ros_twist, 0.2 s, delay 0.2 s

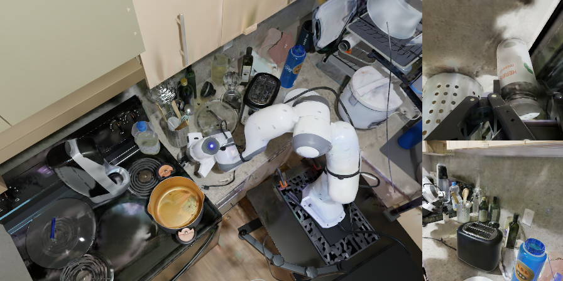R 451 505 32, 39 21 -89, -48 88 0, 45. Camera -120 665 1344, 40 -22 -89, -47 -88 1

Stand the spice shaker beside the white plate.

twist: {linear: {x: -0.057, y: -0.062, z: 0.115}, angular: {x: 0.01, y: 0.00, z: -0.19}}
gripper: {position: 0.005}
